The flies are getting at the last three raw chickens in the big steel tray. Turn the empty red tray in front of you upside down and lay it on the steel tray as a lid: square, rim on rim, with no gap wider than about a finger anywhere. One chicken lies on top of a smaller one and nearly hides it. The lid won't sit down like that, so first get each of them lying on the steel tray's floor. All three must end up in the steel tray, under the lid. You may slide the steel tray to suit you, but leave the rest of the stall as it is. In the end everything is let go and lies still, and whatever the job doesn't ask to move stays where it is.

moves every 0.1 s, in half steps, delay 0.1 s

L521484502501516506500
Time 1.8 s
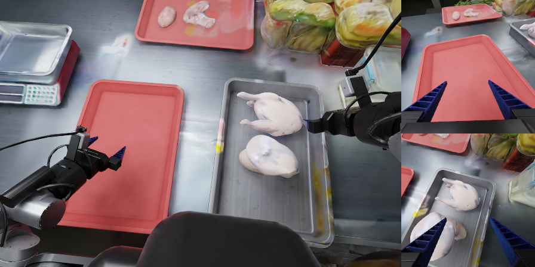C568 R586634316490582557598498520104e615606229 L424666309527557577594501466103e395639194

L543470501500532510500
L572446502502554516500
L595430501504570520500
L601424504508576519500
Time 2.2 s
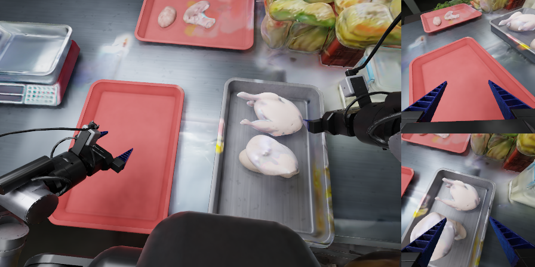C568 R586634316490582557598498520104e615606229 L439656308548560564575510434103e386630207

L603428504508576517500
L607434501509574512500
L613436500512572510500
L616446495513568505500
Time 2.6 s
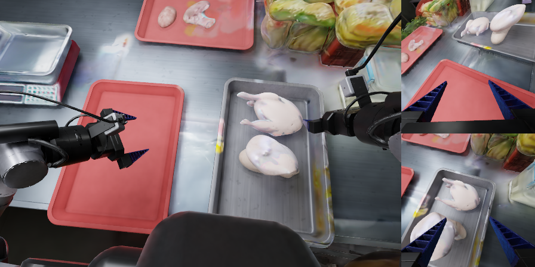C568 R586634316490582557598498520104e615606229 L462642308570562535528521406103e380619233

L619450492515566505500
L624464485519558504500
L629472482523550503500
L629490473526542505500
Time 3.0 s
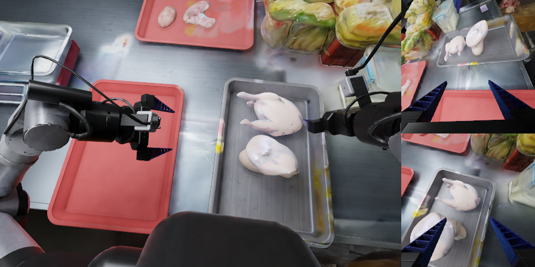C568 R586634316490582557598498520104e615606229 L488635305578562512486535407103e390617256

L628498469530536506500
L629514461532526507500
L626520460532520507500
L625530452532514507500
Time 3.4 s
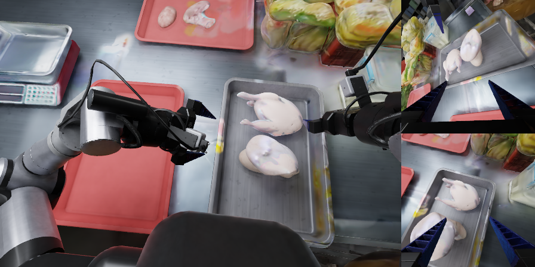C568 R586634316490582557598498520104e615606229 L510636300577563511470551419103e404620269

L621536455535508509500
L600536453528508508500
L580530462522504507500
L552524476515500505500
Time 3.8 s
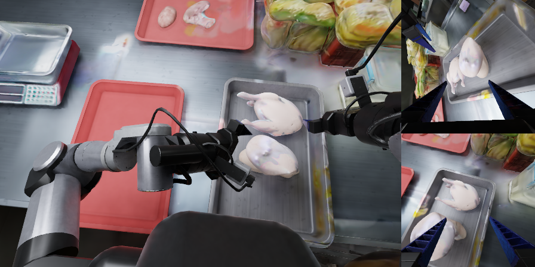C568 R586634316490582557598498520104e615606229 L533642293574563522464566434103e422624277

L536516478511502504500
L517510492
L507502494
hold
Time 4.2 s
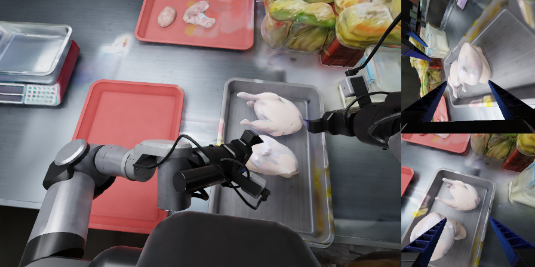C568 R586634316490582557598498520104e615606229 L539645290573563526462569439103e430626278

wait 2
L511514502
L521530503500498498500
L536548504500496498500
L544556506500496498500
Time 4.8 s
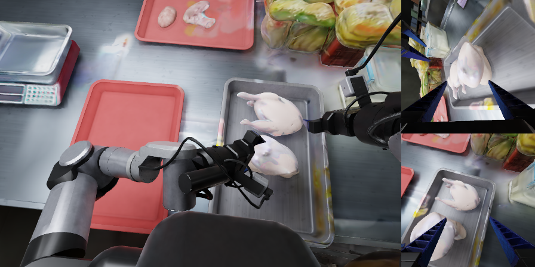C568 R586634316490582557598498520104e615606229 L542649291573562527463570439103e433628277

L551556509
L551554517
L543542517
L532534513
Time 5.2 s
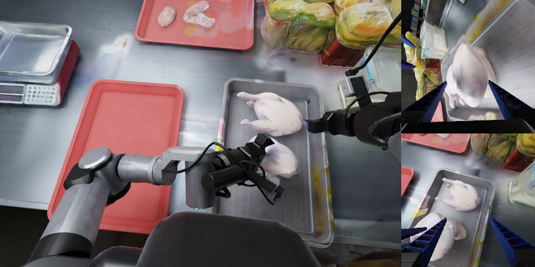C568 R586634316490582557598498520104e615606229 L552659293574562528465570438103e439633274

L523522511
L518518508
L511508506500500500460
L504502501500500500460
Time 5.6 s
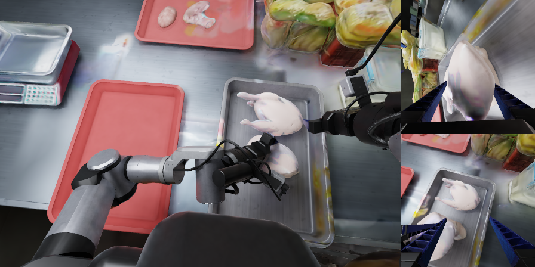C568 R586634316490582557598498520104e615606229 L557663295573562528465570438101e443635273

L502500500500500500460
L502500500500500500460
L500500500500500500460
L500492500
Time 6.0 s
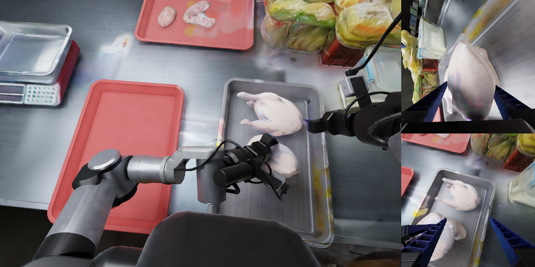C568 R586634316490582557598498520104e615606229 L557663295573562528465570438099e444634274

L502482500
L502468500e504474518
L504454499e503470522
L508456500505502495490
L510468500503502493490
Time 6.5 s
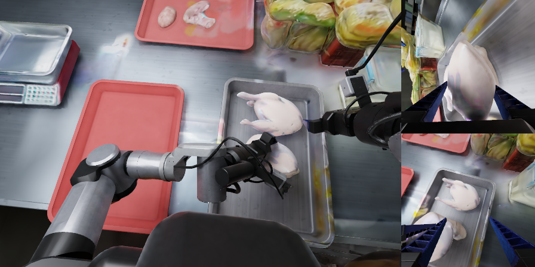C568 R586634316490582557598498520104e615606229 L556661295571564528463568437099e444631276

L509478502
L509478504
L509478504503500495490
L509478502503502495490
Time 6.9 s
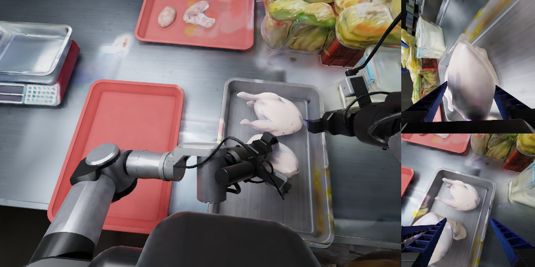C568 R586634316490582557598498520104e615606229 L556660295572564528463568437099e444631276

L508484500
L506490499
L502494500
L502496500
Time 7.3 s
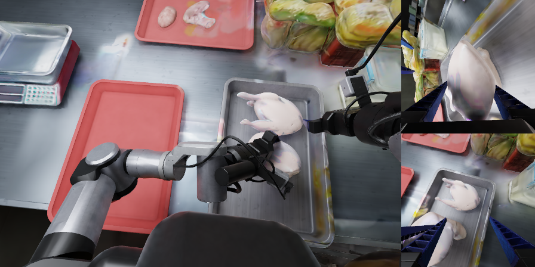C568 R586634316490582557598498520104e615606229 L557658295573563528464569438099e444630276

hold
hold
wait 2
L496500480498504500490
L492500463498510502490
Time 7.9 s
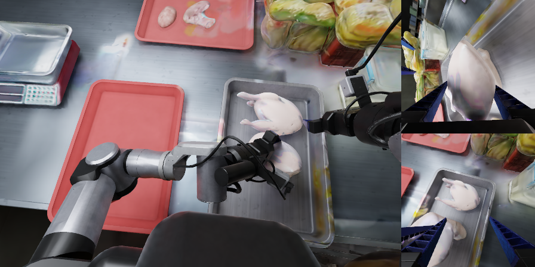C568 R586634316490582557598498520104e615606229 L557657295573562527464570438099e444630277

L487504431495520505490
L479510413493526508490
L477514405492532508490
L477516407492536508490
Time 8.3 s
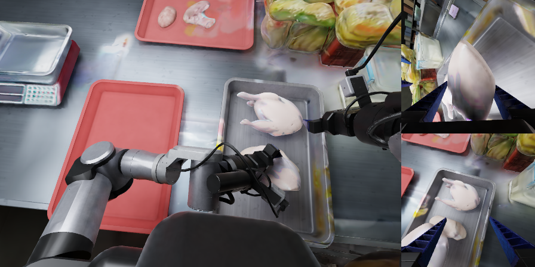C568 R586634316490582557598498520104e615606229 L554657278574566511450565443099e441630277

L482536418493526506490
L485552423495518503490
L485578440495514505490
L488588457495514505490
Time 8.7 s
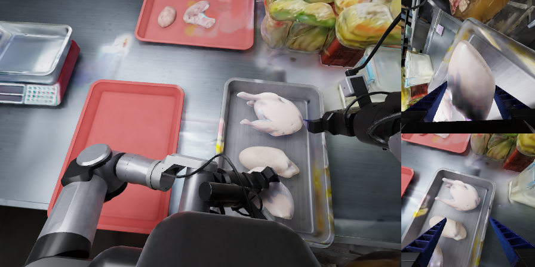C568 R586634316490582557598498520104e615606229 L551665265573568498441562449099e438632275

L492578481497506503490
L494564493
L499544494
L499534494
